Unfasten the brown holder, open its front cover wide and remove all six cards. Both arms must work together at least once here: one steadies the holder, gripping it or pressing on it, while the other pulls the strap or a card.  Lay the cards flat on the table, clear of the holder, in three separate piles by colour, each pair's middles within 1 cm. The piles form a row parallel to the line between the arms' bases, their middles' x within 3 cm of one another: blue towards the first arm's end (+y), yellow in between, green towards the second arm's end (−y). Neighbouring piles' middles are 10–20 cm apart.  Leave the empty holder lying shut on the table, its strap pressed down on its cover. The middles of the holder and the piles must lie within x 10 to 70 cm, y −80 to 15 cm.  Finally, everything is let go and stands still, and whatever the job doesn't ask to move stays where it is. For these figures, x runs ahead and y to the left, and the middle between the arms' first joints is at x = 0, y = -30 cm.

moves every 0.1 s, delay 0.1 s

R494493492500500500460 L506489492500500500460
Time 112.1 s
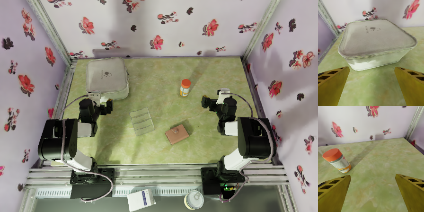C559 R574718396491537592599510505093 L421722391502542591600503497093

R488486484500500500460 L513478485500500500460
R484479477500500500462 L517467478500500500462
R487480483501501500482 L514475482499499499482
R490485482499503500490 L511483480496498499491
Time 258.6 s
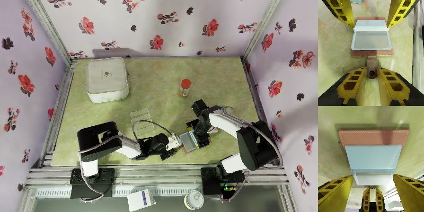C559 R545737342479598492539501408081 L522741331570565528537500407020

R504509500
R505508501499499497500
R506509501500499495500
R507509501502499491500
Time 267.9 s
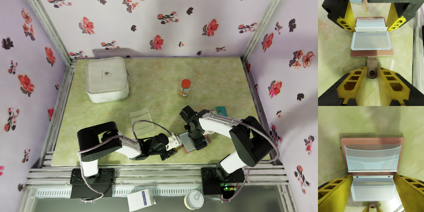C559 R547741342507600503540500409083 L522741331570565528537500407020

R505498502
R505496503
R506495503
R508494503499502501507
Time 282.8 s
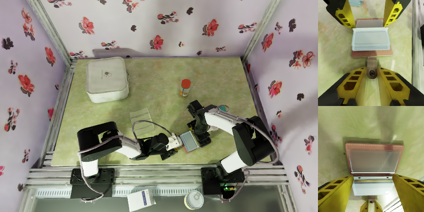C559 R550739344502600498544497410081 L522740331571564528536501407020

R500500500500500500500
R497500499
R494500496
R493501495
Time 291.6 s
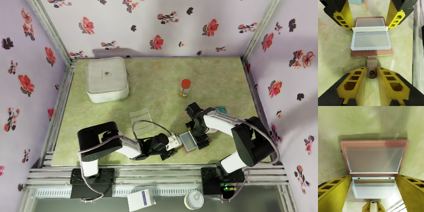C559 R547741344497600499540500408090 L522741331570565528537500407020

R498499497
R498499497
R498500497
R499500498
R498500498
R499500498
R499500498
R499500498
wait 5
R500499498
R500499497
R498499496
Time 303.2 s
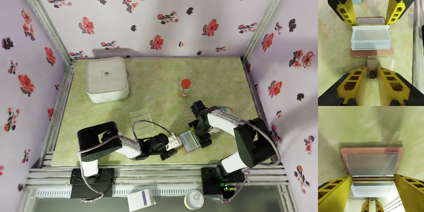C559 R550740344494600497540500408084 L522741331570565528537500407020

R497504499
R498504499
R500503500
R502503501
R504503502
R506503503
R508503504
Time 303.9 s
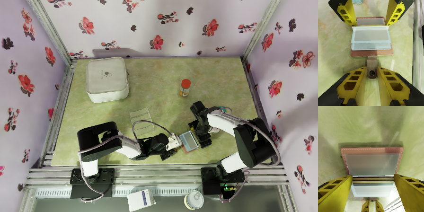C559 R550740344494600497540500408084 L522741331570565528537500407020

R508503504
R511503505
R513503506
R514503506
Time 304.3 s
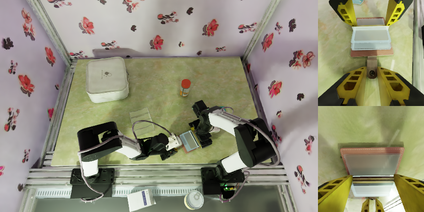C559 R550740344490599495540500408084 L522740331571565528537500407020

R513503506501499497500
R513503505501499496500
R513504505501499495500 L499502500
R513504505501499495500 L499502500
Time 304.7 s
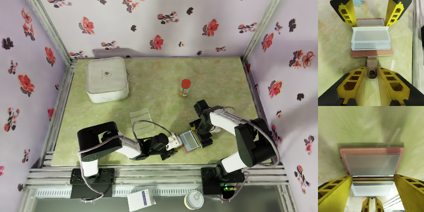C559 R551740344488599495540500408084 L522740331571564528537500407020

R512504505501499495500 L499502500
R512504505501499495500 L499502500
R512504505501499494500 L499502500
R513504505501499494500 L499502500
R511502505502499494500 L499502500
R510499504502499494500 L499502500
R509497504502499493500 L499502500
R509495504502499493500 L499502500
R510492504502499492500 L499502500
R510490504502499492500
R511489506503499492500
R512488507503499492500
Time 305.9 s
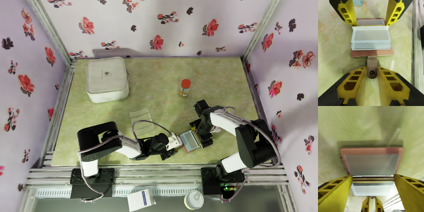C559 R551739344489599495539500408084 L523740331571564528536500407020

R513488508503499492500
R515488509503499492500 L498502500
R514489509503499493500 L497503500
R513490509503499493500 L496504500
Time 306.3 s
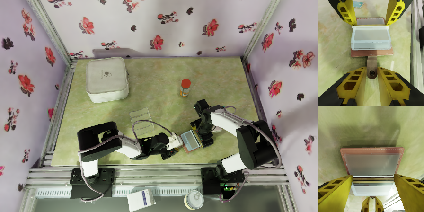C559 R552738344491599495539499408084 L523739331572564528536499407020

R512492509502498493500 L496504500
R512492509503498493500 L496504500
R512492509503498494500 L495505500
R511493509503499494500 L495505500
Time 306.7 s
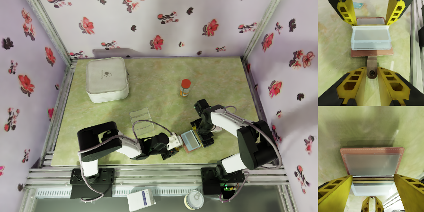C559 R552737344491600495539499408084 L524739331573563528536499407020

R511494508503499494500 L495506499
R510495508503499494500 L494506499
R510495508503499494500 L494506499
R506498506503499494500 L494506499
R502501504503499494500 L494507499
R501502504503499494500 L494506499
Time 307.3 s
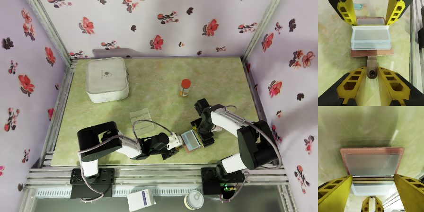C559 R552737344492600495539499408084 L524739331573563528536499407020

R500504503503499495500 L494506499
R498506503502499496500 L494506499
R497508502502499497500 L495505500
R497508502502500497500 L496504500
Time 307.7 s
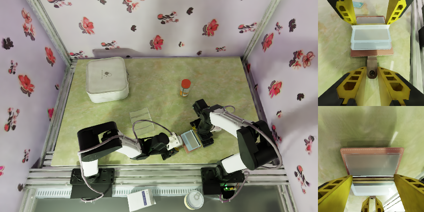C559 R552737344494600496540499408084 L523739331572564527536499407020

R496510501 L496503500
R495511501 L497502500
R495511501 L498501501
R496510502
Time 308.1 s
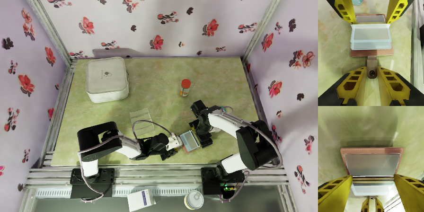C559 R550738343496600497540499408084 L522740331571565527536499407020

R498509502 L501499501
R498508502 L502498501
R498508502 L502498502
R498508502 L501498501
R498508502 L501499501
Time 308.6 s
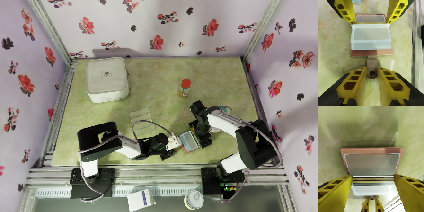C559 R550738343496600498540499408084 L522741331571565527536499407020

R498507501 L501499501
R498504500
R498503500
R498502500
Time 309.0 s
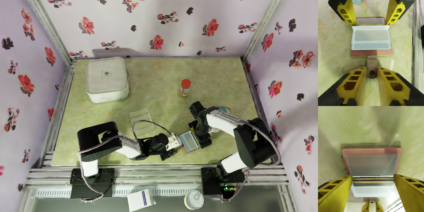C559 R551739344498600498540499408084 L522741331571565527537499407020

R498501500
R498500500
R498500500
R498500500
R498500500
R498500500
R498500500
R498500500
hold
R498499500
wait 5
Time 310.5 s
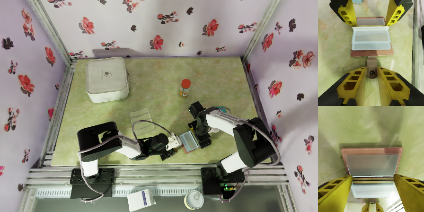C559 R550740344498600498540499408085 L522741331571565528537499407020

hold
R499499500499499501514
R499499500499499501506
hold
hold
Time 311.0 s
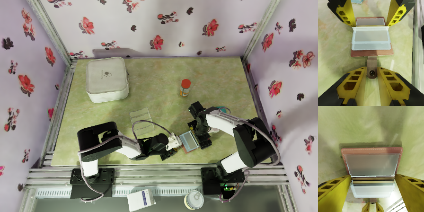C559 R550740344498600498539499408091 L522741331571565528537499407020

hold
hold
hold
hold
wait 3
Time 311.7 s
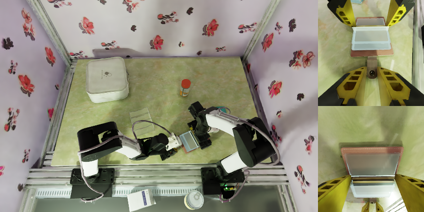C559 R550740344497600498540499408091 L522741331571565528537499407020

hold
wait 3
R500499498500501498500
R499498497501501497500
R499498497501502498500
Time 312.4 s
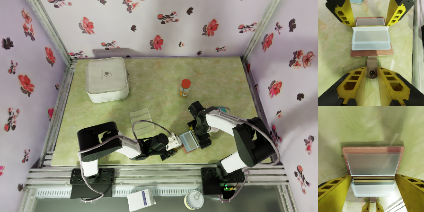C559 R550740344497600498541499409091 L522741331571565528537499407020

R498498497
R499498498
R500498499
R500498499
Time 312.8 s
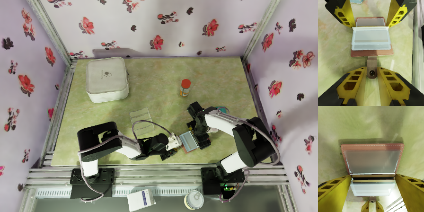C559 R549740343498600497540499409091 L522741331571565528537500407020

R501498500
R501498500
R501498500
R501498501
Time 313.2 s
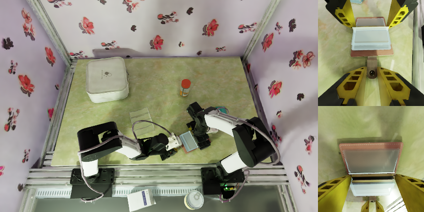C559 R549740343498600497539498408091 L522741331571565528537500407020

R502498501
R502499501
hold
hold
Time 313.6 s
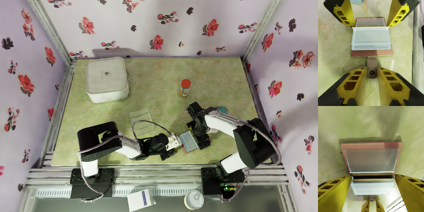C559 R549739343498600498539499408091 L522741331571565528537500407020

hold
hold
hold
R500501500500500500495
R500501500500500500495
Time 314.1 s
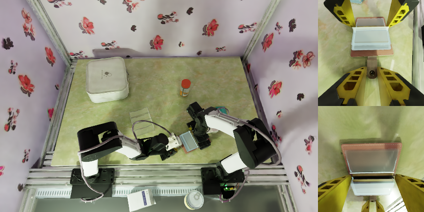C559 R549739343498600499539499408089 L522741331571565528537500407020

R500501500500500500494
R500501500500500500494
R500501500500500500494
R500500500500500500494
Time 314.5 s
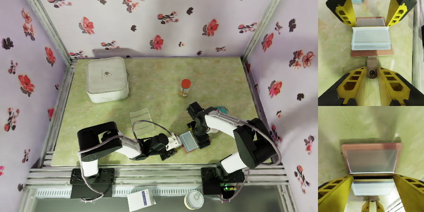C559 R549739343498600499539499408084 L522741331571565528537500407020

R500500500500500500495
R500501500500500500507
hold
hold
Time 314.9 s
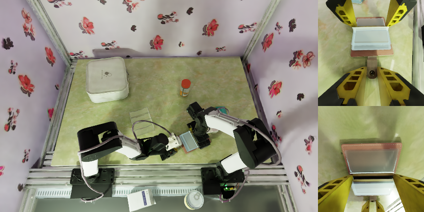C559 R549739343498600499539499408084 L522741331571565528537500407020

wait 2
R502500501
R504500501
R506500502
R508500503
R510500504
R510500504
R510500503
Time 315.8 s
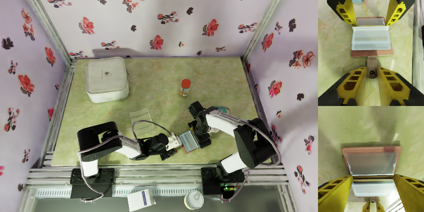C559 R551739344498600499538499408084 L522741331570565528537500407020

R510500503
R510500503
R510500503
R508499502
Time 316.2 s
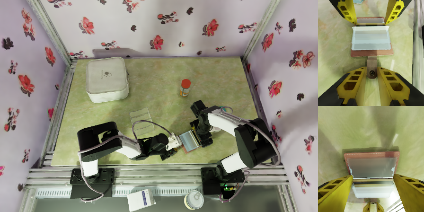C559 R553739345498600499538500408084 L522741331570565528537500407020

R506499501
R504500500
R503500500
R503500500
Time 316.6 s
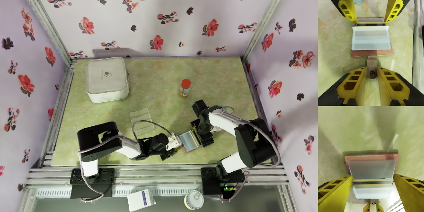C559 R553739345498600499539500408084 L522741331570565528537500407020

R503500500
R503499500
R502500499
hold
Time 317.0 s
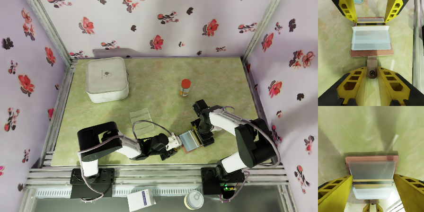C559 R554739346498600499540500408084 L522741331570565528537500407020

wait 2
R504500500
R508500502
R511500503
R512500504
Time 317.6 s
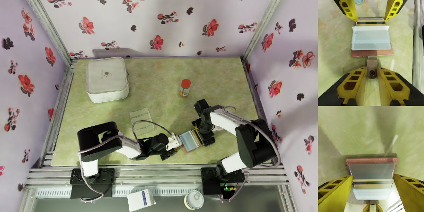C559 R556739346498600499539500408084 L522741331570565528537500407020

R512499505
R512499505
R511499505
R510499505
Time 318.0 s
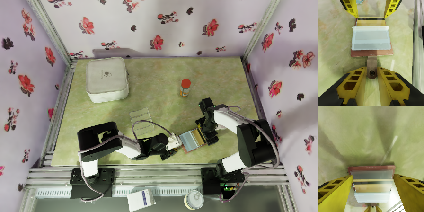C559 R561739348498600499538500407084 L522741331570565528537500407020

R509498505
R508497506
R506490513499499501500
R504484522499500502500
